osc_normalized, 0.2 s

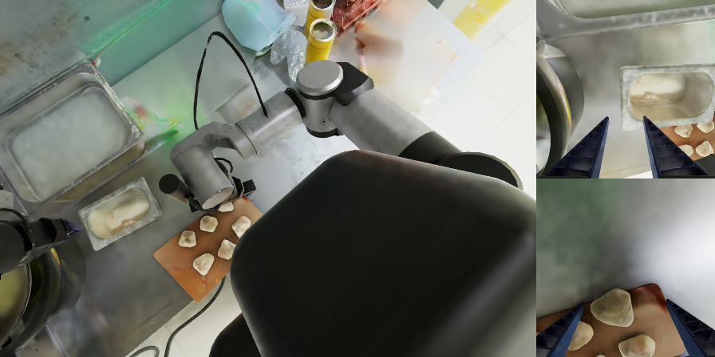R 288 24 13, 0 0 -100, -37 -93 0, 103. L 438 327 150, 14 -17 -97, -19 -97 14, 45. Camera 138 6 784, 16 -14 -98, -67 -75 0

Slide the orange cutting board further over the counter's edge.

[-0.008, 0.022, -0.001, 0.000, 0.000, 0.000, -1.00, 0.000, 0.000, 0.000, 0.000, 0.000, 0.000, 0.15]
